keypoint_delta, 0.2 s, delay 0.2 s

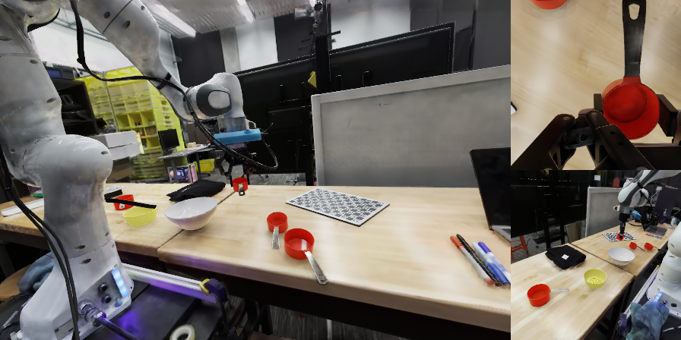R -80 211 737, -1 100 -1, -99 -1 -11, 53. Camera 339, -3 23 97, 99 13 0

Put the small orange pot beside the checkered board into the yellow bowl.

R414495514462499487541500497
